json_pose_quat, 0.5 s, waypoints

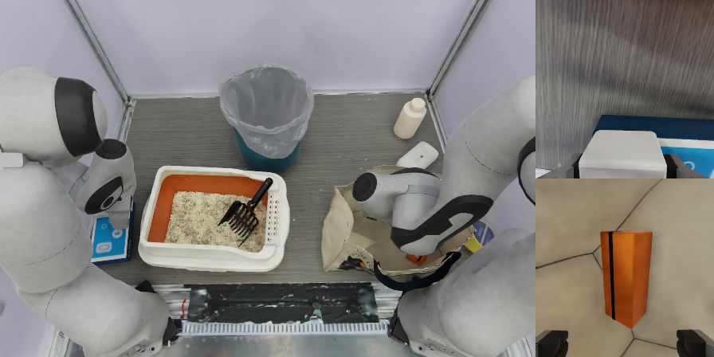R 225 -372 88, -3 -66 -75, 43 67 -61, 76. L 322 472 52, -4 27 -96, -99 -16 0, 40. Camera -123 15 956, 50 2 -86, -1 -100 -3
{"right": {"position": [0.225, -0.372, 0.088], "rotation": [0.067, 0.212, 0.910, -0.350], "gripper": 0.076}, "left": {"position": [0.322, 0.472, 0.052], "rotation": [0.089, -0.756, 0.640, 0.104], "gripper": 0.040}}

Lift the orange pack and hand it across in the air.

{"right": {"gripper": 0.078}, "left": {"position": [0.323, 0.473, 0.051], "rotation": [0.090, -0.758, 0.637, 0.105], "gripper": 0.056}}
